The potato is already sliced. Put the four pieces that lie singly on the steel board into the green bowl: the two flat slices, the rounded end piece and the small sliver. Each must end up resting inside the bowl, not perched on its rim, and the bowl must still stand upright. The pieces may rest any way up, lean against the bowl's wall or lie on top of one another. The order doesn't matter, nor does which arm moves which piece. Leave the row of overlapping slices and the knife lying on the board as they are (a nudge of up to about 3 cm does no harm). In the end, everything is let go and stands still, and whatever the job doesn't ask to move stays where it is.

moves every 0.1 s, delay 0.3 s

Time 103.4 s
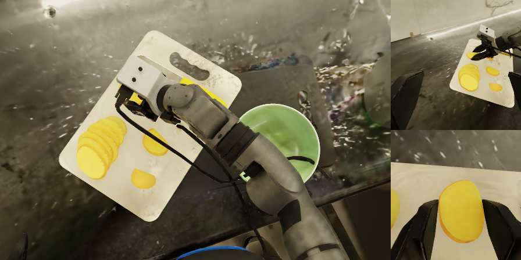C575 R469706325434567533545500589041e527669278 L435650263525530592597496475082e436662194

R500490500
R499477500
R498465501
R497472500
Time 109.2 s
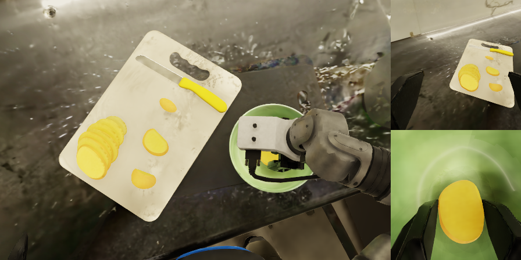C575 R530696295475597501508501600041e572649270 L435650263525530592597496475082e436662194

R503502503500502500512
R502502503
R503502503
R502502502
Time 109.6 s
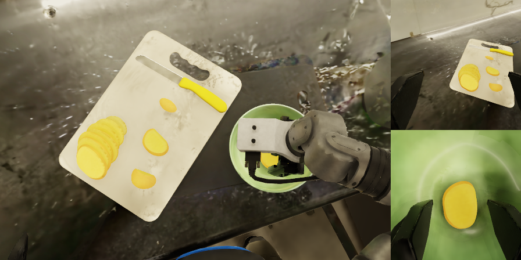C575 R530697294476597500507502600053e572650270 L435650263525530592597496475082e436662194

hold
hold
hold
hold
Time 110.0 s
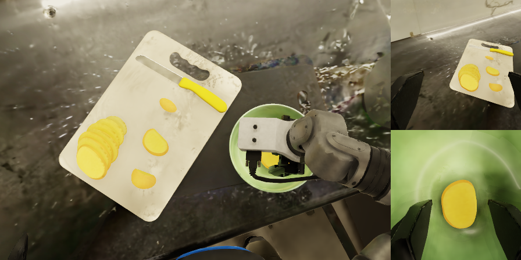C575 R531698295476597500508502600054e572650270 L435650263525530592597496475082e436662194

hold
R494491504503500504500
R487482508506499507500
R477471511509498513500
R471464512511497516500
R466461510511496519500
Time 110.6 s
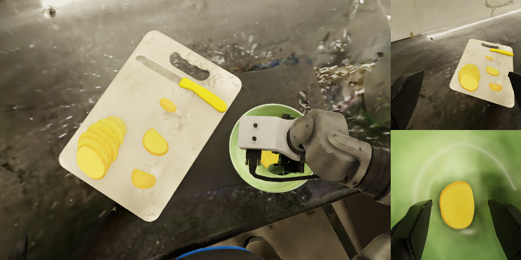C575 R530696296474597503509500600054e572650270 L435650263525530592597496475082e436662194

R464462508510496520500
R461472504506497521500
R460482501502498521500
R461497499498500518506
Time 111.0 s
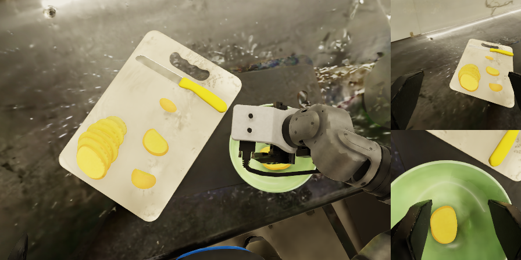C575 R521686299457589513507490599054e572650270 L435650263525530592597496475082e436662194

R463505499496502515506
R465513499494503511506
R468516501494505509500
R470516502495506506500
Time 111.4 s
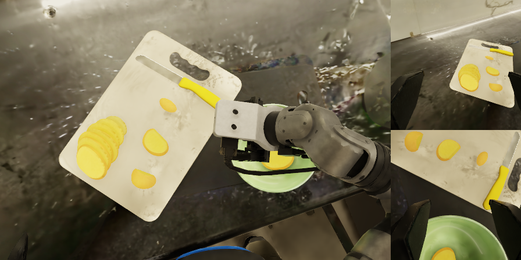C575 R508682300438577513509490599057e568656273 L435650263525530592597496475082e436662194

R471515503495506505500
R471514504497506502500
R473513504497506501500
R482510501498504499500
